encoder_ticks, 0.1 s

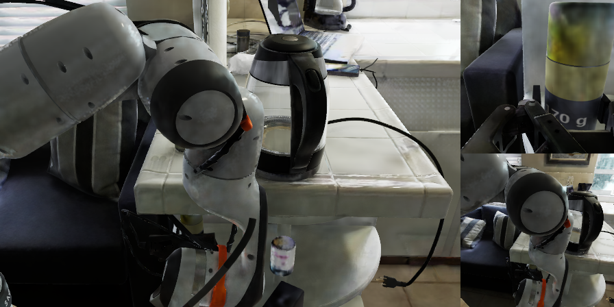R joints -43 64 8 -126 111 99 -12, 495 -37 64, 85 51 -10, 51 -86 -1, 54. Camera -187 -509 753, 77 41 -49, 47 -88 0
1556,2773,2136,614,3310,3179,1916,54

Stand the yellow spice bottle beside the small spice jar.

1532,2709,2091,566,3216,3152,1945,14
